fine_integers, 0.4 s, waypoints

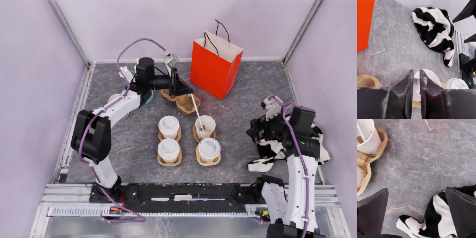R 220 -274 202, 71 41 -57, 51 -86 1, 85. L 365 -16 247, 13 -98 -12, -88 -17 44, 8. Camera -172 4 953, 49 3 -87, 1 -100 -3
22027,-27400,20242,-24939,-6887,-13175,8488,36530,-1590,24671,15745,-8371,9149,844

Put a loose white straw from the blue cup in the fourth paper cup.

22030,-27395,20257,-24946,-6877,-13168,8580,36231,-1388,24659,15815,-8304,9350,2608
